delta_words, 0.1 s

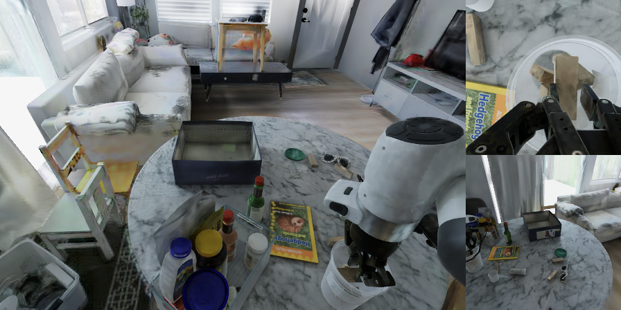R 285 467 229, 15 99 -1, 3 -2 -100, 30. Camera 586, 3 61 79, 100 -5 0

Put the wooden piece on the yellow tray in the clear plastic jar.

R right 1 down 1 away 3 tipaway 1 tipright 1 open 10
